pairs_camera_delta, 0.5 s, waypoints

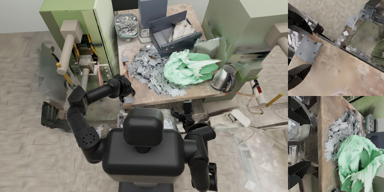R 244 75 1211, -9 -42 90, 99 -12 4, 94. L -126 21 1381, 2 50 87, 81 -51 28, 79. Camera 1219, -2 -51 -86

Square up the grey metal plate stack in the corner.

L: position x=+2 y=+6 z=+0 rotation rx=-1.6 ry=-29.3 rz=-51.6 grip=+1
